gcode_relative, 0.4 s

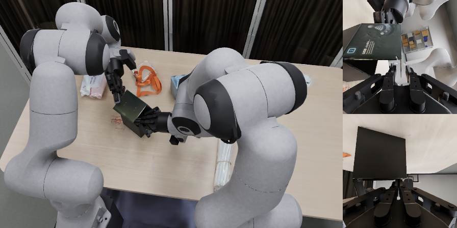R 338 136 105, 12 90 -41, -99 13 0, 1. L 380 215 163, -90 -38 -21, -29 18 94, 23. Camera -225 -111 1106, 52 11 -85, 19 -98 -1

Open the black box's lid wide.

T1 G91 G1 X0.0 Y0.0 Z0.0 A0.0 B0.0 C0.0 S0.0
T2 G91 G1 X9.6 Y-17.8 Z21.5 A-0.6 B-1.3 C0.5 S79.9
